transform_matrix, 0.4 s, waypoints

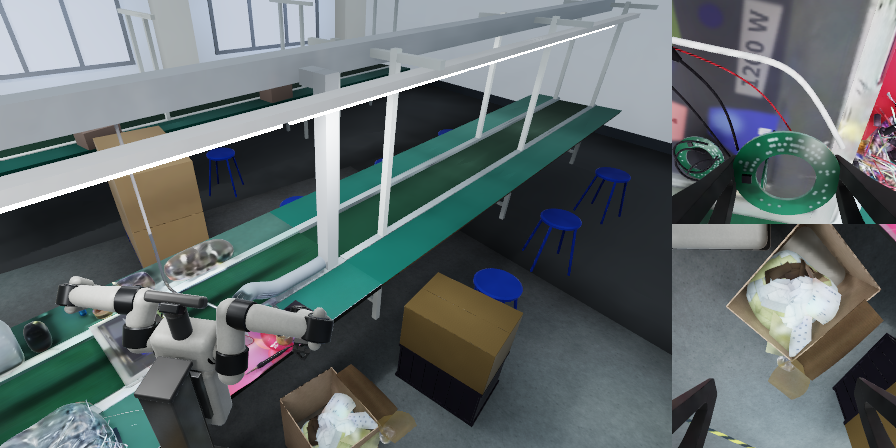R 267 -297 156, -1 0 -100, 100 -1 -1, 89. L 300 371 115, 14 4 -99, -47 -88 -10, 59. Camera -748 -570 1439, 83 12 -55, 15 -99 0
right matrix: 0.011 1.000 -0.014 0.267 1.000 -0.011 -0.003 -0.297 -0.003 -0.014 -1.000 0.156; gripper: 0.089
left matrix: 0.872 -0.469 0.137 0.300 -0.478 -0.877 0.042 0.371 0.101 -0.102 -0.990 0.115; gripper: 0.059

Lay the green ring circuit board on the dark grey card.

right matrix: 0.012 1.000 -0.012 0.267 1.000 -0.012 -0.001 -0.297 -0.001 -0.012 -1.000 0.157
left matrix: 0.908 -0.406 0.105 0.317 -0.412 -0.911 0.036 0.384 0.081 -0.076 -0.994 0.070; gripper: 0.053
